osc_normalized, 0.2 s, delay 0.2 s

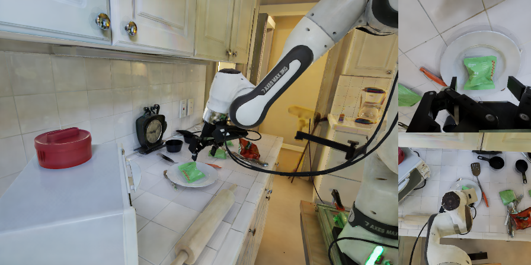R 538 -94 108, 23 -15 -96, 55 84 0, 86. Camera 324 632 448, 30 -91 -30, -94 -33 6

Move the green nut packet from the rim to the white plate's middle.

[0.000, 0.000, 0.000, 0.000, 0.000, 0.000, -0.99]
